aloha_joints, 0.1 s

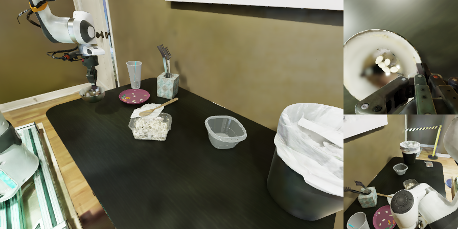R joints 37 30 10 -119 -9 140 83, 374 394 112, -8 -12 -99, 49 86 -15, 3. Camera 137 -496 519, 56 61 -56, 76 -65 5
[0.638, 0.518, 0.174, -2.083, -0.165, 2.436, 1.442, 0.04]

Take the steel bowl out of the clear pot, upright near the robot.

[0.670, 0.622, 0.159, -1.973, -0.188, 2.464, 1.473, 0.00]
